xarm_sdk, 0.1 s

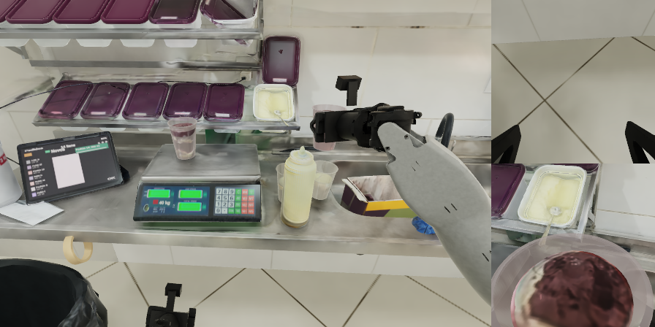R 732 -142 258, 94 20 -29, 21 -98 0, 71. L 586 275 -304, 77 4 -64, -3 -99 -10, 89. Base. Camera 151 59 466, 88 0 -48, 1 -100 0
right.set_servo_cartesian([732.1, -141.8, 258.5, 179.0, -73.4, 13.2])
right.set_gripper_position(667)
left.set_servo_cartesian([586.3, 275.2, -303.8, -171.4, -49.5, -8.2])
left.set_gripper_position(842)
base.move(0.0, 0.0, 0.0)

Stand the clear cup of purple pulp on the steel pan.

right.set_servo_cartesian([750.3, -102.9, 272.8, 178.1, -73.4, 15.2])
right.set_gripper_position(624)
left.set_servo_cartesian([586.3, 275.0, -303.8, -171.4, -49.5, -8.2])
base.move(-0.1, 0.0, 0.0)
